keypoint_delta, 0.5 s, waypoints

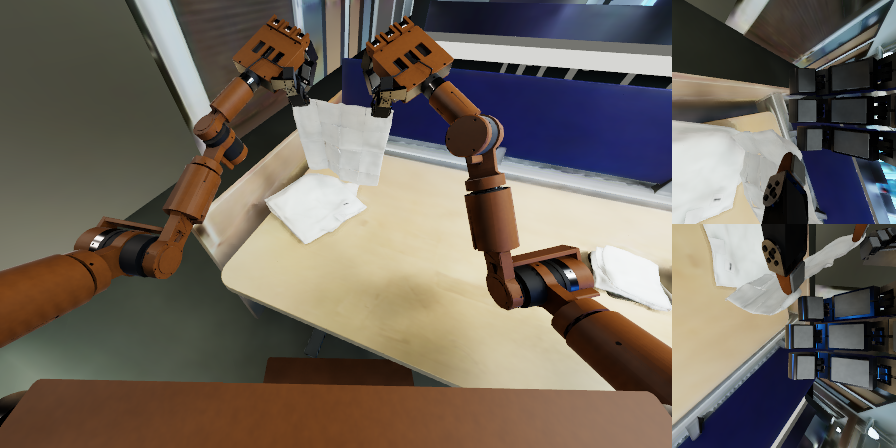R 116 247 664, 6 94 34, -34 34 -88, 8, tips -135 -60 124, -119 -79 110, -85 -96 110, -65 -123 100. L -96 245 732, 5 94 35, -19 -33 92, 8, tips -134 69 120, -116 86 109, -83 103 107, -59 126 100. Base. Head 0 49. Camera 645, 0 74 67, 100 1 0

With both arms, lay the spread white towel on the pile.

R500500500499502496502499504t500500500i500500500m499499500r499499500 L500501500501501496499498504t500500500i499501500m500500500r500500500 B513513519 E500499
